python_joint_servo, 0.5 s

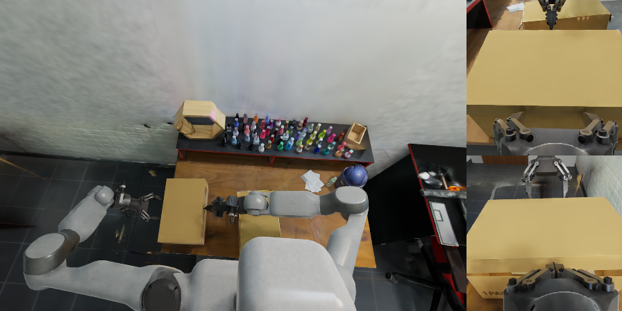R joints 13 60 -80 108 62 -20 -4, 326 190 151, 2 75 -66, 100 2 5, 0. L joints 132 8 -58 -78 -45 -37 58, 316 402 128, 6 -74 -67, -100 -4 -4, 89. Camera 66 54 1296, 44 1 -90, 6 -100 2
right.servo_j([0.220, 1.045, -1.402, 1.879, 1.074, -0.343, -0.067])
right.gripper.move(0.000)
left.servo_j([2.306, 0.132, -1.019, -1.360, -0.788, -0.644, 1.019])
left.gripper.move(0.089)

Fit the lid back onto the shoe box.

right.servo_j([0.214, 1.042, -1.399, 1.831, 1.079, -0.289, -0.137])
left.servo_j([2.399, 0.201, -1.084, -1.340, -0.853, -0.634, 1.026])
